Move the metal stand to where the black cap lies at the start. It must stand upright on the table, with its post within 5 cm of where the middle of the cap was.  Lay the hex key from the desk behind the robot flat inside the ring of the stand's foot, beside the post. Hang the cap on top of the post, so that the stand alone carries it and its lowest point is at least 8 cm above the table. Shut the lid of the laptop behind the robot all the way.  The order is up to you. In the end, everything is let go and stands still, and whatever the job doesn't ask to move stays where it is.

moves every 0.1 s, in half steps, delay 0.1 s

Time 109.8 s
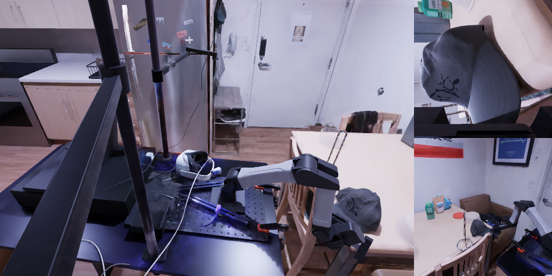C533 R642701400571534562477594474028

R498498499500500500474
R498508496495504503481
R497506495493504505483
R497504495493504505484
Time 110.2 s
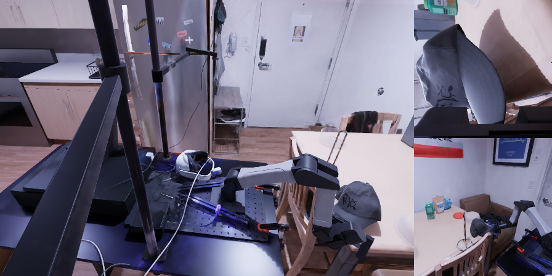C533 R642699400570531564479595476016

R497494495493506505485
R497484495493506505485
R508464497499506502490
R518444500504506498490
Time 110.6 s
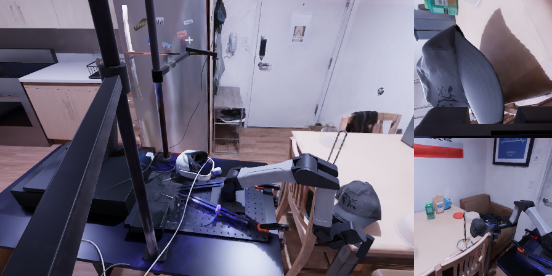C533 R642698400570531564480595476015

R526424501511508494490
R533406502515508486490
R534384501517512478490
R531366498519514472490
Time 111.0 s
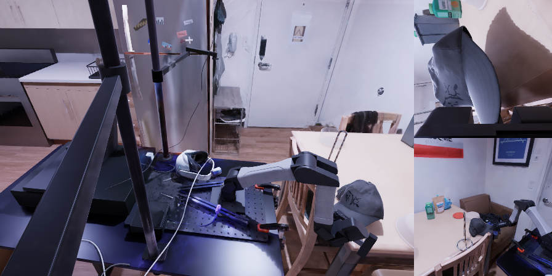C533 R645692401572526564479596484010

R525354496523518467491
R521342492524518463493
R515368492518514468494
R510394495508508473495
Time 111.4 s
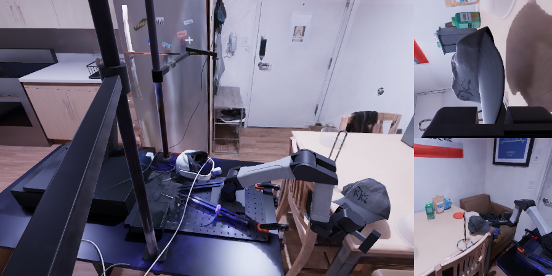C533 R648679401580513559486599498006

R505420497503504479495
R500438500500500484495
R497446500498500487496
R497450500498500487496
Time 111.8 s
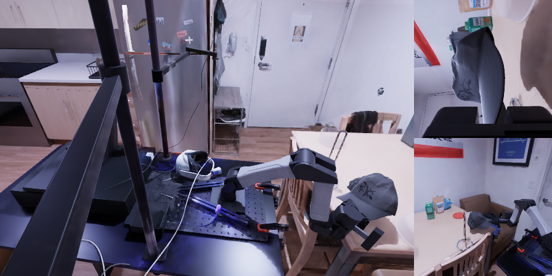C533 R649675400581508558490599501005

R498454499496500489496
R501468498496500489496
R498488499
R497504500
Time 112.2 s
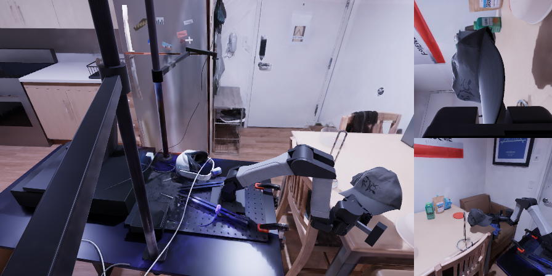C533 R650668400582503557497600498005

R496510502
R497510500
R497508500
R498508499
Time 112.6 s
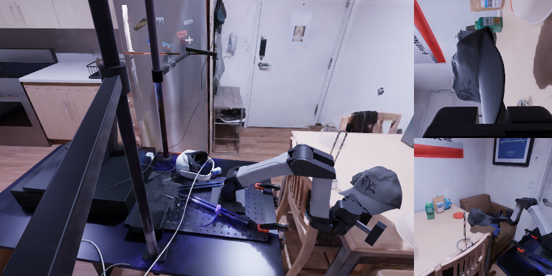C533 R649668400582504557496600499005

R500508500
R500508500
R500506500
R500506500
R500506500
R500506500
R500506500
R500506500
R500506500
R500506500
R500506500
R523508520503504508496
R546508538505508512496
R566508555507514517496
R561504543507512514496
R565504535508518515496
